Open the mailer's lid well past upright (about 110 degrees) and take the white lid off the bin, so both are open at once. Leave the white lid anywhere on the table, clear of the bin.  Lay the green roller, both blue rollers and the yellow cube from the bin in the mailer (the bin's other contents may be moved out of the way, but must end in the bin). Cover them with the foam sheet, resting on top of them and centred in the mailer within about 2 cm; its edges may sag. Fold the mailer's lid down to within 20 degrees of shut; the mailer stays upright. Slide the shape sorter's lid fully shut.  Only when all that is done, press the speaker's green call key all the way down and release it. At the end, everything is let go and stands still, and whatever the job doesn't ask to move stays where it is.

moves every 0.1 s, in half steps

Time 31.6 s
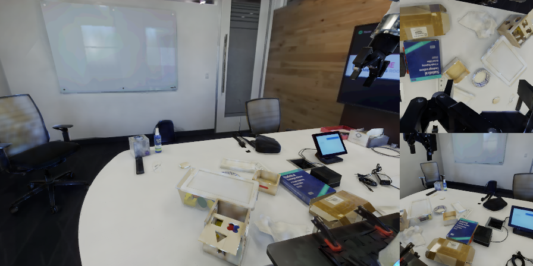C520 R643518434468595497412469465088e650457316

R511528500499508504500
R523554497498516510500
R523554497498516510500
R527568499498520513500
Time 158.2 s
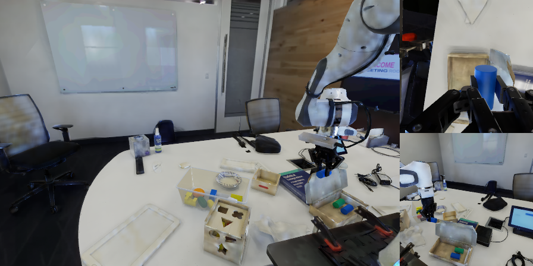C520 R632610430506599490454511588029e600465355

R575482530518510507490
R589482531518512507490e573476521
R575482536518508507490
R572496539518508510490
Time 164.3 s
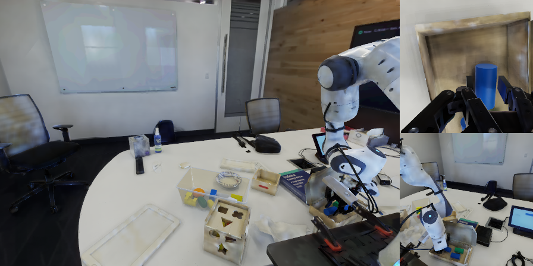C520 R656663434485597517469479593041e616499403

R497418494497500500500
R494394491496498499500
R492364491490498493500
R489344489487498490500
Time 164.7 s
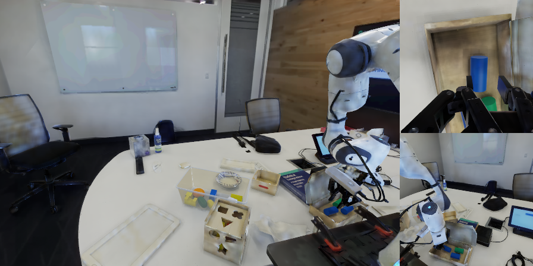C520 R657650434487598513468483593041e617488396

R486332489487498487500
R483332489487500487500
R482374487492500491500
R469376488493500493500
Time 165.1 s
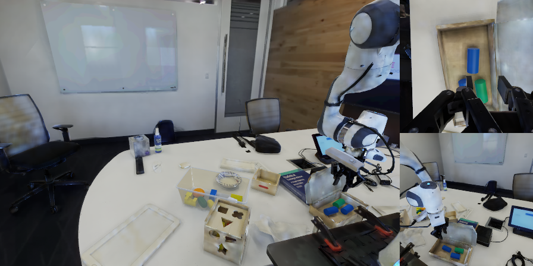C520 R657628434494600506466492594041e618471379

R463372491492496491500
R431378506494492491500
R388388517497488497500e565430366
R365424523500486506500e555452404
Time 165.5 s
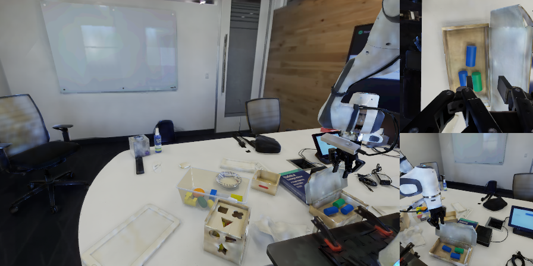C520 R650612435501600503462498593041e621461363

R364454524501486510500
R381474527504486510500
R428482526503490506500
R435486533504490504500
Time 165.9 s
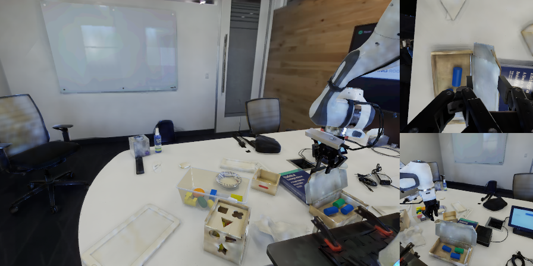C520 R634609436496600503457496590041e624459357

R427486540506490503500
R412486550507488504500
R432486550506490503500
R434488553507488501500
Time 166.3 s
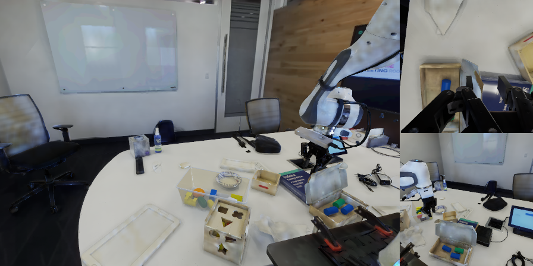C520 R621609438493600504453493588041e621459357

R436490554507486501500
R426492556507484501500
R443492550506486500500
R439496549504486499500
